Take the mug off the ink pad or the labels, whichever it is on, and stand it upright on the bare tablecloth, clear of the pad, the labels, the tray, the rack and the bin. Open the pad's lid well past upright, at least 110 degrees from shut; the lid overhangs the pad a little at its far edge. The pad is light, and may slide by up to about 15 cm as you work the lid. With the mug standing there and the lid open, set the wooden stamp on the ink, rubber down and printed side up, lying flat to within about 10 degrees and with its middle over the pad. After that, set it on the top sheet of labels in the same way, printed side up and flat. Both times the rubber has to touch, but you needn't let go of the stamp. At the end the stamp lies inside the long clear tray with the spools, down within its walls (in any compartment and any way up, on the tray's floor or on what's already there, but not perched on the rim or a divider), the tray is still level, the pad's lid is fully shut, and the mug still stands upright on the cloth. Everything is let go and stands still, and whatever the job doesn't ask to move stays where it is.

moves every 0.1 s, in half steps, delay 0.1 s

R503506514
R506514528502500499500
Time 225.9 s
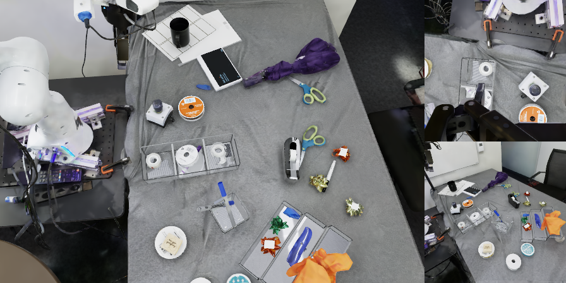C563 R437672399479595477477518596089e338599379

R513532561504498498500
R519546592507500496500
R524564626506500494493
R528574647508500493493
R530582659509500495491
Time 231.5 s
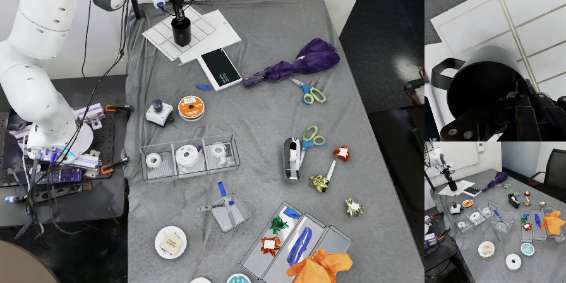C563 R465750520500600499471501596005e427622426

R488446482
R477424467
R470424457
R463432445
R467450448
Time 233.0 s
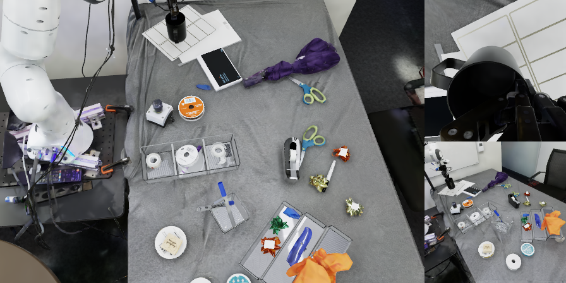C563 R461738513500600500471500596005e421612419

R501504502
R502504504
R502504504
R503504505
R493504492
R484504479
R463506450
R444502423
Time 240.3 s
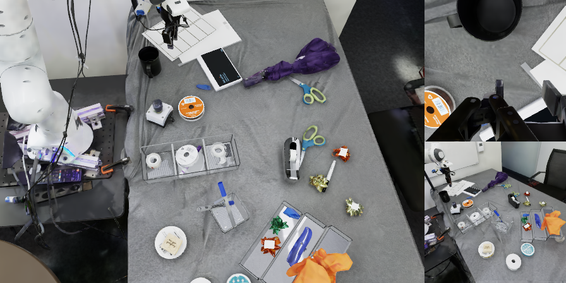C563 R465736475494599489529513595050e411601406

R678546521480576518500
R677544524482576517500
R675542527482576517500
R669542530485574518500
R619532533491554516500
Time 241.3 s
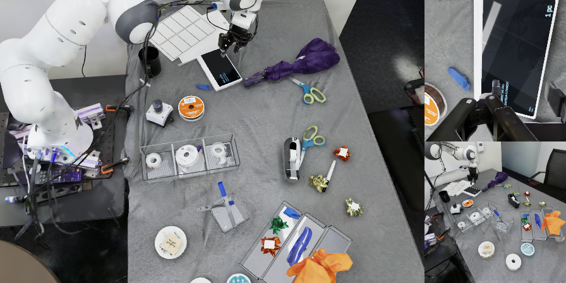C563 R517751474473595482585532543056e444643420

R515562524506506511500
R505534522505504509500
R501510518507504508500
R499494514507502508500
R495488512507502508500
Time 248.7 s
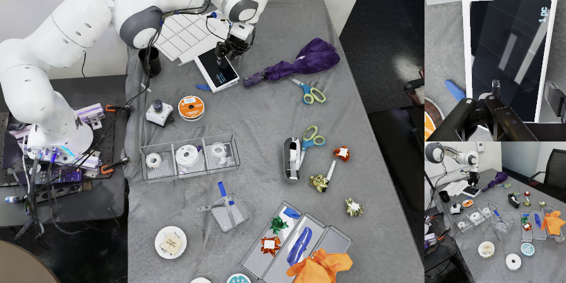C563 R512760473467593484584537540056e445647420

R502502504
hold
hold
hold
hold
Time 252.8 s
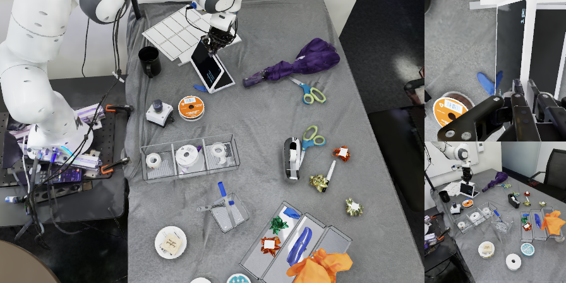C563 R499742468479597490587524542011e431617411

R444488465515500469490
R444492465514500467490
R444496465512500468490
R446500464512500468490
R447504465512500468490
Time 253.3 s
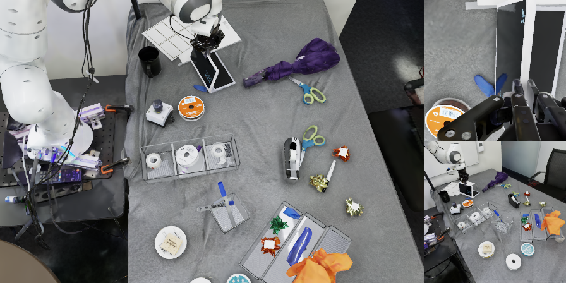C563 R494740466498600500590502543011e420605405

R447508465512500468490
R447512465510500469490
R448516464511500471490
R444522465510498476514
R440528462508498482506
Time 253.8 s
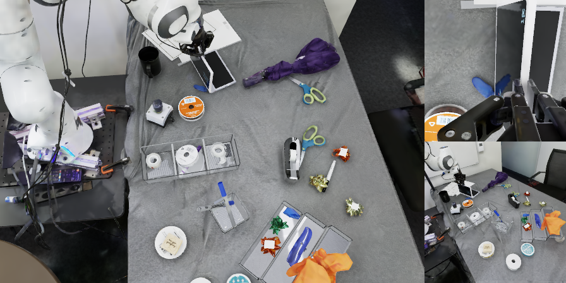C563 R489739463519598510588479542011e412600402

R434536459504498491525
R435534460500498496516
R441528468501498497525
R447524474501500497516
R454522479501500497507
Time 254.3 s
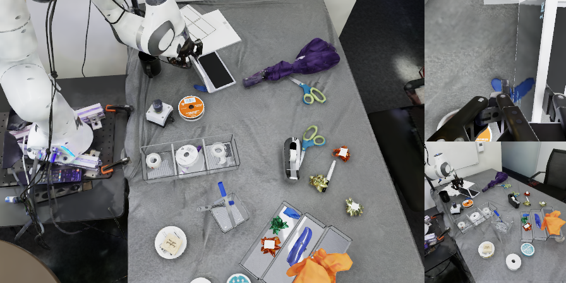C563 R480746458524596512587473541041e410599403

R461522483
R471514489
R479508491
R482488492
R481472490
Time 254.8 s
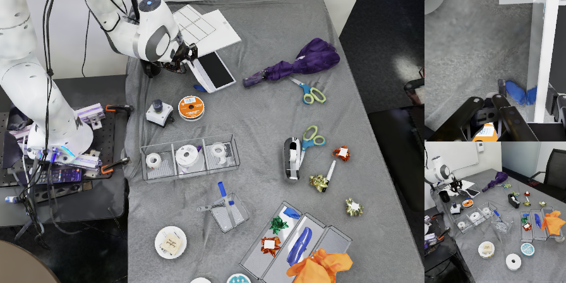C563 R476749456525596511587473541045e409599405

R474444487
R465418483
R464416476
R464422472
R468446470496496502500
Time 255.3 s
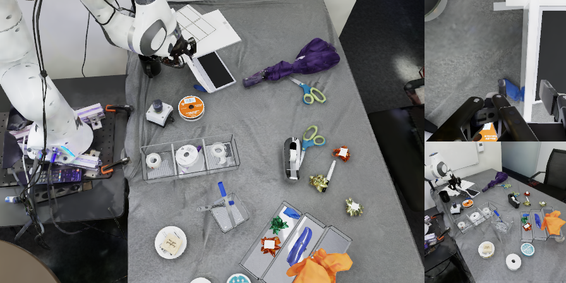C563 R475741457525596513587471539045e404596401

R471470472496496502500
R476486477496496502500
R480494479496496502500
R482496480496496502500
R483494482
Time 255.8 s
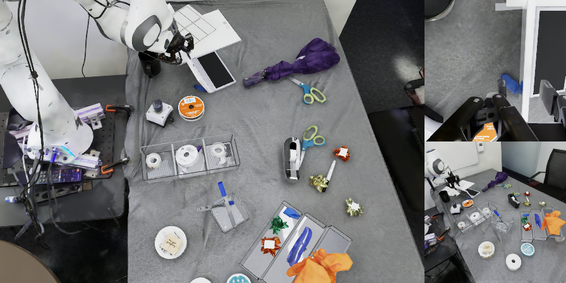C563 R473736455525596513587472540045e399593397

R485492485
R490492490
R494492494
R499496498
hold
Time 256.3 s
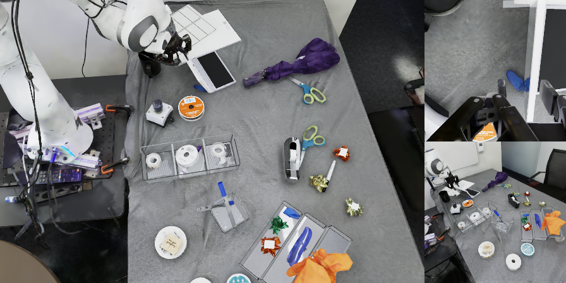C563 R471735453525596512587473542045e397592395

hold
R501504502
R501504502
R501504502
R501504502
R501504502
R501504502
R501504502
R501504502
R502502504
R504502503
R504500503
R504500503
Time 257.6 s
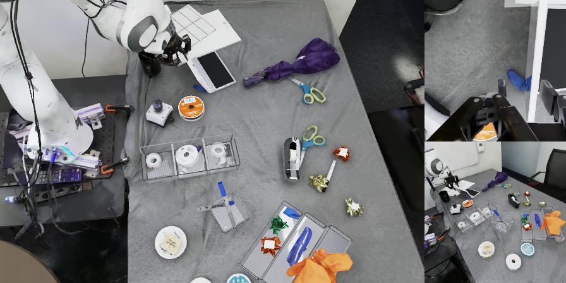C563 R471736453524596512587473542045e397592395

R504500503
R504498503
R514504508
R524510514
R530524518500498500500
R531536519
R524544514
R516548509
R505546502
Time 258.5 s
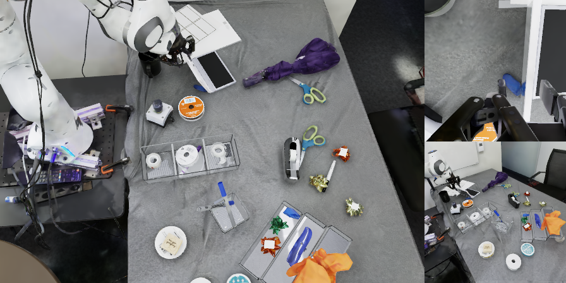C563 R474740455524596512587474542045e402594399

R497542499
R490536499
R487532501
R484526500
R483524498
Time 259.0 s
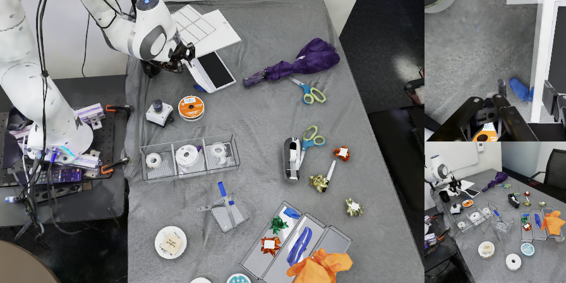C563 R474747454523597511587474542045e407597403

R486516499
R488510500
R487490498
R485472497
R477442492
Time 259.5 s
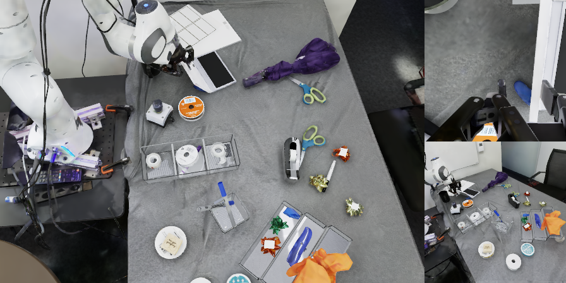C563 R473750454524597511587474542045e407598405

R471416489
R467414482
R467420477
R470444475
R474466478
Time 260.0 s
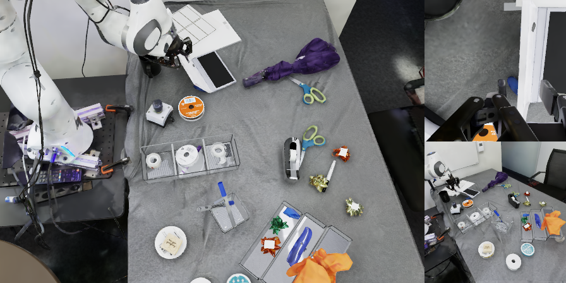C563 R471740455525596513587472542045e401594399

R478484480
R481492483
R485494485
R486492487
R490492490
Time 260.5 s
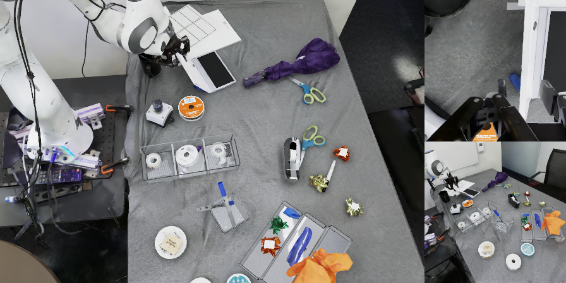C563 R470738453524596512587473542045e397593396

R492490493
R495494496
R496496497
hold
hold
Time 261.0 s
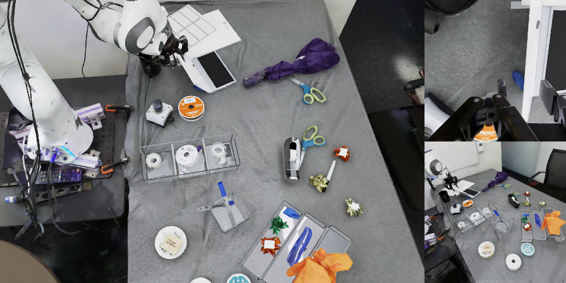C563 R468736452524596512586473542045e395592394

R503502501
R504502503
R504502503
R504502503
R504502503
R504502503
R504502503
R504502503
R504502503
R504502503
R504502503
R504502503
R501504502
R501504502
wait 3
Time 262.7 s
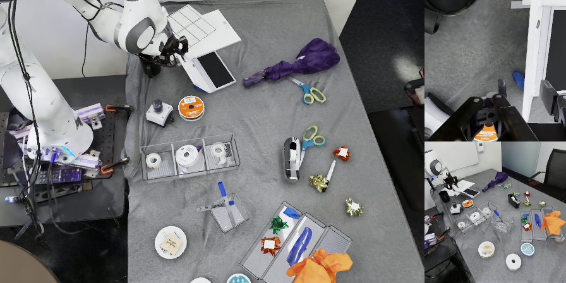C563 R468737452524596512586473543045e396592395

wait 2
R499492487
R501488472500496500500
R500472438498492501500
R498460410496490502500
R490444371495486503505
R485432344496484505505
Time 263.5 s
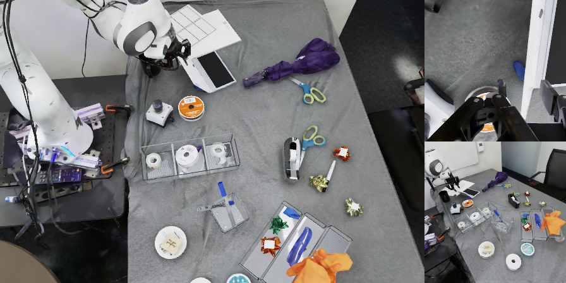C563 R471735445523597511585475546045e393591391

R478434327498482505506
R472438321498480505500
R469454323500480504505
R468466326501478506500
R470480329500478504506
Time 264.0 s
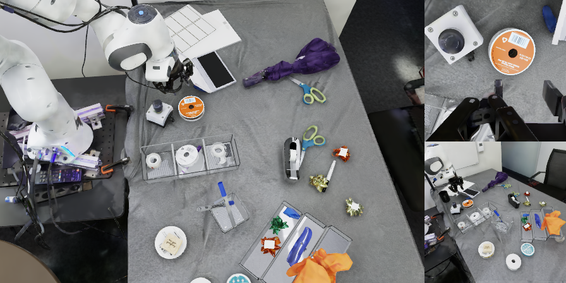C563 R473726412518598508581480555054e379589375

R475488329498478505500
R476494333498478505505
R480496335497478506500
R486496334496476505505
R493494333496476505500
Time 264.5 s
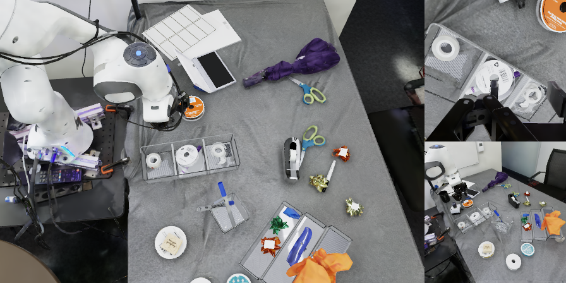C563 R471725378513599508574485565061e369591365

R496494331496476505505
R499496327494478506500
R499498325492478507505
R500502322491478509500
R502506321490478510505e585492513
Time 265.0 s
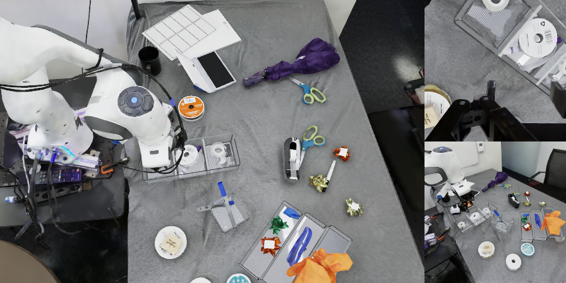C563 R470723346511599508566487574068e370592362

R506510323490478510500e611492523
R509526329491476512505
R509542338491476512500
R509538374489482513500
R509560374483480514500
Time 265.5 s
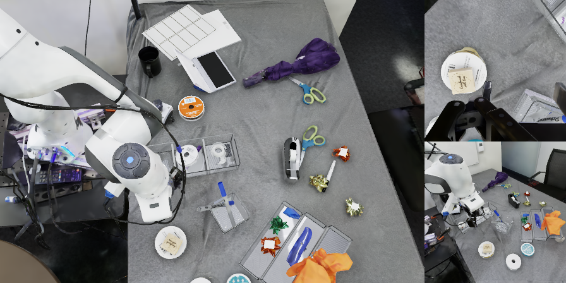C563 R470726316509599509557488581074e387592365

R508582370482478517500
R500600379484480516505
R491610388487482518505
R491592418492488514505
R499568439495492507500
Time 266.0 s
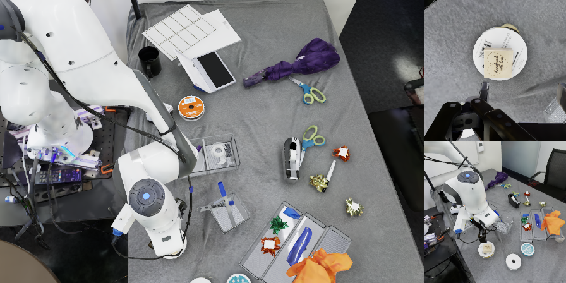C563 R471739297502600502547497588079e419601375

R503534460497496504500
R505510472
R506498481
R505494488
R501494490
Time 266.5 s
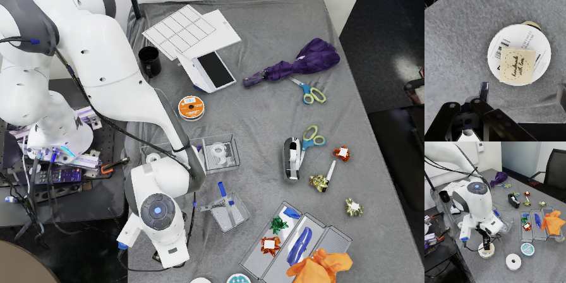C563 R471747292499600500544501590080e428608373

R498496492
R498498496
hold
hold
hold
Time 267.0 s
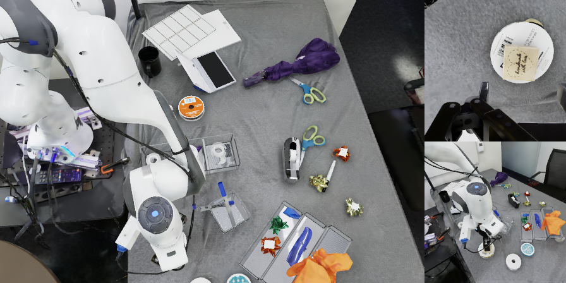C563 R471746290500600500545500589080e428608372

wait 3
R497508506499502498500
R491518512499506498500
R489536513498506501500
R482552510498506501500
R484564500496504502500
R486570492494502501500
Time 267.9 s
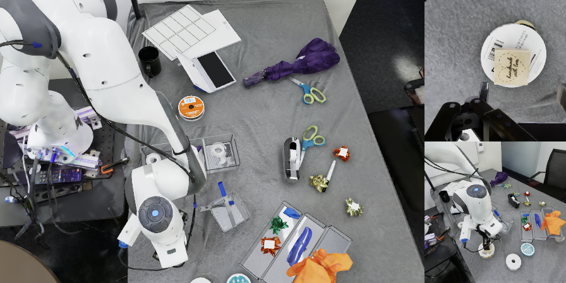C563 R472750294501600503547497588080e430609372

R488564486492500502500
R491554484492500502500
R495542482492500502493
R499532482494500501493
R499522482494500501494
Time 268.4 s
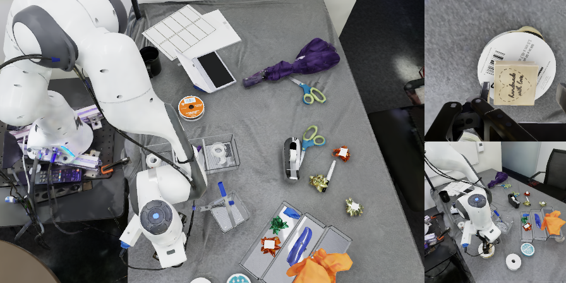C563 R470759294501600502548498588076e434613370

R499514482494500501500
R498510483494500501500
R498506483494500501500
R496506484494500501460
R496508484494500501460
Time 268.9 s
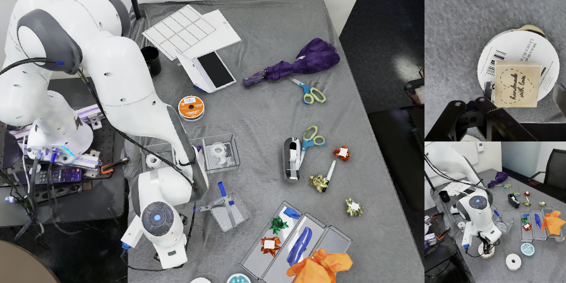C563 R471761294500600502548498588071e435615369

R496506489496500500460
R498506492496500502468
R500504496498498501477
R498504496498500501479
R497486499498500501479
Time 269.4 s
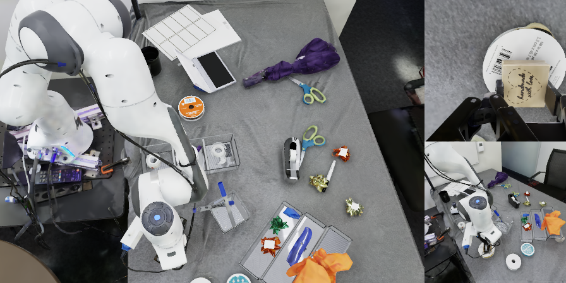C563 R470761292500600500548500588050e436615369

R496470500498500501479
R493438504
R493406508
R494400517
R491408533508502498490
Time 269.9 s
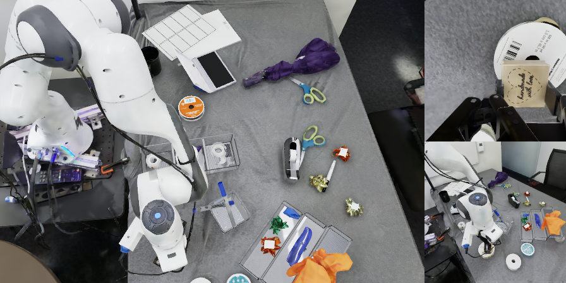C563 R471756289499600496547504588050e434614371

R484438538511502499490
R480462538510504501490
R478478535508504502490
R479486532508502502490
R482488530508502502490
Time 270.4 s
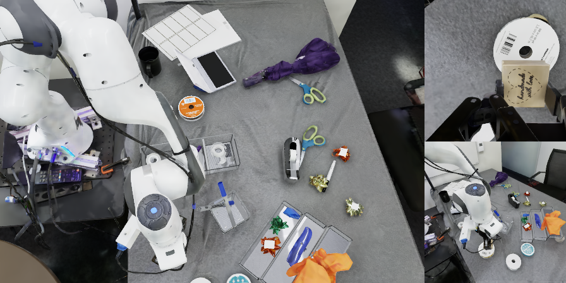C563 R471748289501600497547503588050e429608373

R484486529508502502490
R488484525505502502490
R494486519
R497490511
R498496505
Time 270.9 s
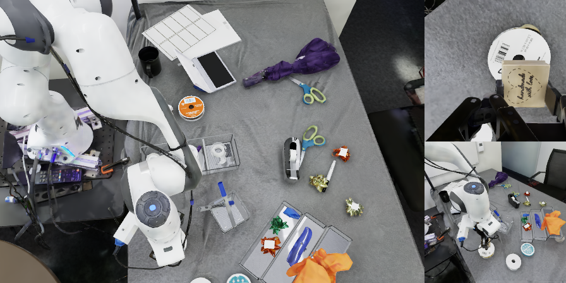C563 R469746293500600499548501588050e427606373

hold
R500504496
R502504495
R502504495
R502504495
R502504495
R502504495
R502504495
R502504495
R502504495
R503502496
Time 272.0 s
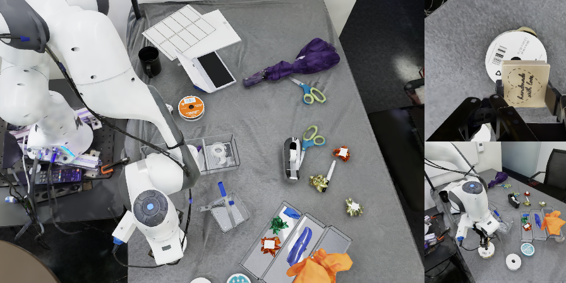C563 R469746294500600500548500588050e426605373

R504500495
R504500495
R505500497
hold
hold
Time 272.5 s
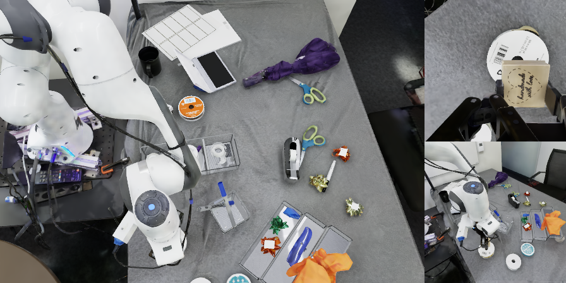C563 R469746293499600499548501588050e426606374

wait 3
R501486506
R501472511502504499490
R505438529502506499490
R507408551502508499490
R515388594504512495490
R518384636508514493490
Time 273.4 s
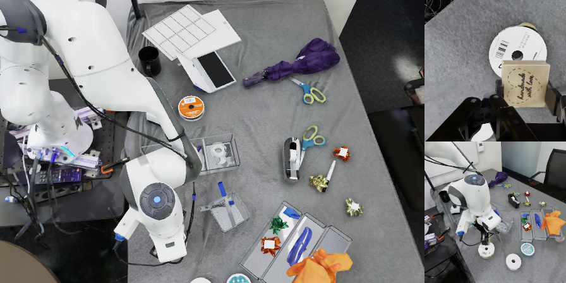C563 R471738293497600496550505586049e422603375

R517414671511514492490
R506456656518510490490
R508486676521510488490
R508502689522512490490
R519502704519512489490
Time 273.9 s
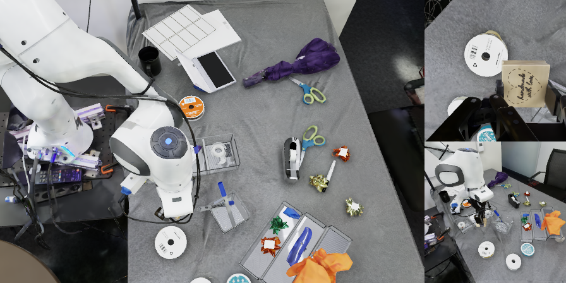C563 R475724313496600492557509581049e397592373

R525498712518512490490
R524498706513512495490
R519500697508512498490e480496504
R517502689505512502490
R516504687505512502490
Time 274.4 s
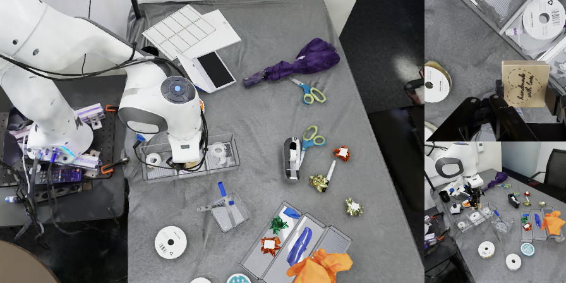C563 R483723350501600497565502576049e386591367

R515506686505514502490
R517508685505514502490
R518510682504514503490
R523512679504514503490
R531510677501516502490
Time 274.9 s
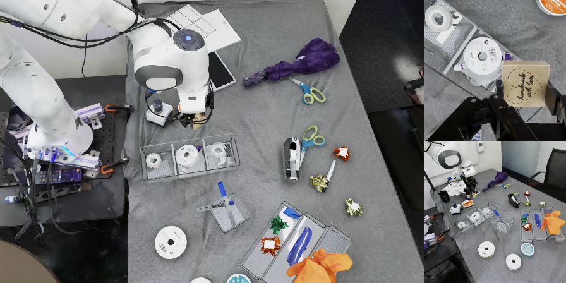C563 R487723385501600499571500571049e390590374

R535510675501516502490
R537510676499514503490
R539512675499514503490
R538512673497514504490
R538512673497516504490
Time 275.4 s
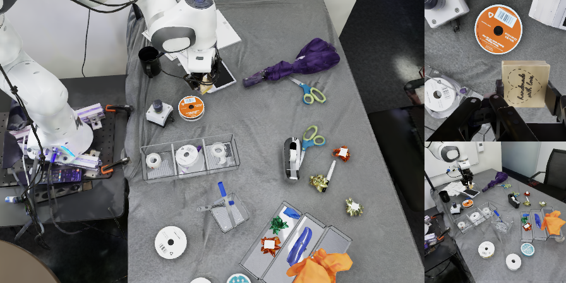C563 R493723418502600501577498564049e398592389

R536510674496516505490
R535516672497516506490
R536522670497516506490e553554605
R534554650498516505490e560564604
R532584629498516505490
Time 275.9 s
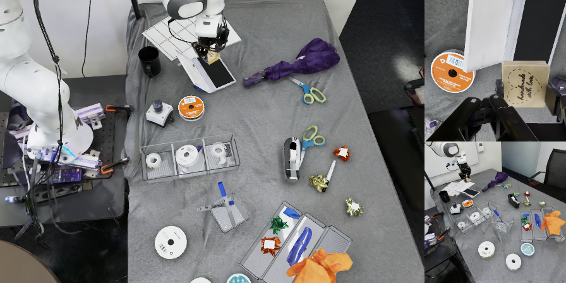C563 R499724451503600500582498557049e405599408

R527626590498516505490
R526654563498516505490
R524652544499514503490
R522638531499512503490
R520610523501508502490
